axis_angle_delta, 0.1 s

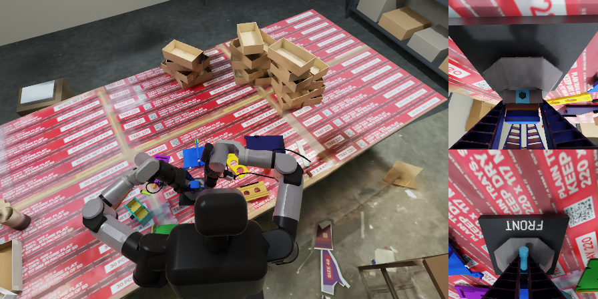R 357 48 68, 0 22 -98, -100 4 1, 12. L 359 105 66, -4 -57 -82, 100 -5 -2, 48. Camera -200 -37 1220, 55 -1 -83, -6 -100 -3

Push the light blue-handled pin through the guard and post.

right position: 0.0 0.3 0.0; rotation: -0.30 -0.87 0.39 0.2; gripper: 0.0
left position: 0.0 0.0 0.0; rotation: 0.19 0.07 0.98 0.1; gripper: 0.5
